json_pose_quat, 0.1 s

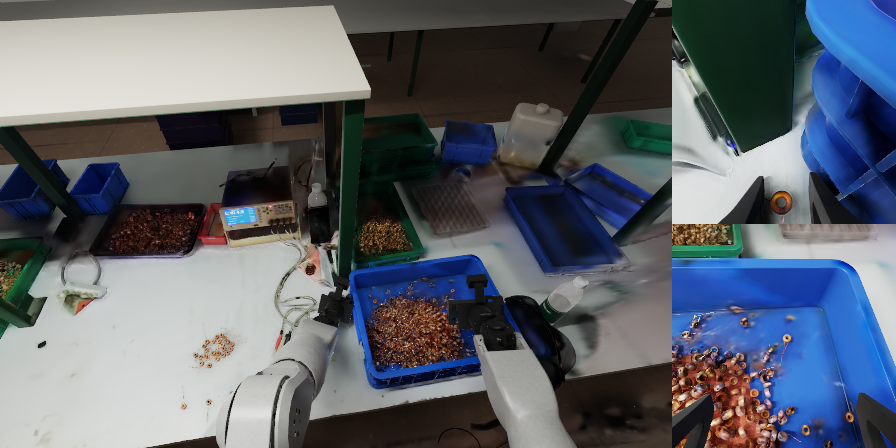R 597 -299 155, 78 -8 -62, 1 -99 14, 89. L 692 38 13, 80 -30 -52, -37 -93 -2, 26. Base. Camera 158 61 976, 66 0 -75, 0 -100 0
{"right": {"position": [0.597, -0.299, 0.155], "rotation": [0.064, 0.900, 0.034, 0.430], "gripper": 0.089}, "left": {"position": [0.692, 0.038, 0.013], "rotation": [0.083, 0.857, -0.167, 0.481], "gripper": 0.026}, "base": [0.000, 0.000, 0.000]}

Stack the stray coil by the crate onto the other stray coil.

{"right": {"rotation": [0.064, 0.900, 0.034, 0.431]}, "left": {"position": [0.693, 0.040, 0.014], "rotation": [0.079, 0.857, -0.167, 0.481]}}
